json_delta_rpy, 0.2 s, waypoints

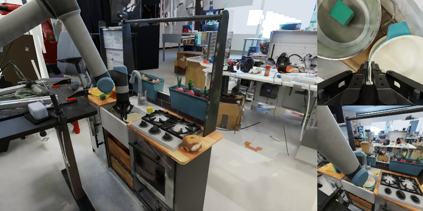R 597 -87 -33, -7 -13 -99, 71 -71 4, 5. Camera 154 -957 451, 58 71 -39, 77 -63 0

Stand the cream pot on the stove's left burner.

{"arm": {"position": {"x": -2.7, "y": -0.2, "z": -4.1}, "rotation": {"roll": 0.3, "pitch": 0.4, "yaw": 0.0}, "grip": 0.00}}
